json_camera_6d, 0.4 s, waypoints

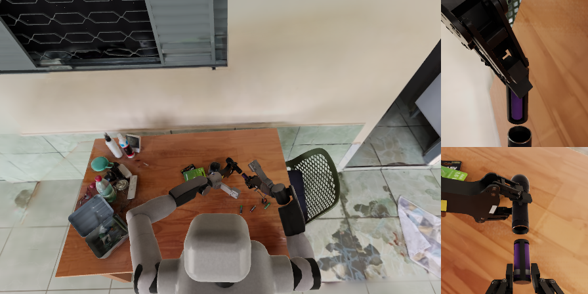R 148 169 1270, -43 -11 90, 81 -49 32, 21. L 78 108 1344, 65 -32 69, -21 80 56, 27. Camera 1250, -2 -57 -82
{"right": {"position": [0.148, 0.169, 1.270], "rotation": [-0.407, -0.863, -0.299, 0.808, -0.493, 0.323], "gripper": 0.021}, "left": {"position": [0.078, 0.108, 1.344], "rotation": [0.733, 0.510, -0.449, -0.209, 0.798, 0.565], "gripper": 0.027}}

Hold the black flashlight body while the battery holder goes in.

{"right": {"position": [0.143, 0.166, 1.276], "rotation": [-0.408, -0.863, -0.297, 0.809, -0.493, 0.321], "gripper": 0.000}, "left": {"position": [0.078, 0.108, 1.344], "rotation": [0.733, 0.511, -0.449, -0.209, 0.797, 0.566], "gripper": 0.000}}
